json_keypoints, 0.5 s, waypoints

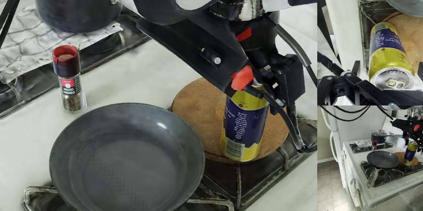R 690 -177 159, 24 -7 -97, 25 97 0, 88. Camera 234 -371 597, 57 43 -69, 60 -80 0
{"arm": {"points": [660.9, -169.3, 275.1, 676.4, -229.5, 159.2, 703.7, -125.2, 158.8]}}

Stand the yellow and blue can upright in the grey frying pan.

{"arm": {"points": [660.7, -169.0, 272.1, 685.2, -195.5, 156.1, 694.7, -158.9, 155.9]}}
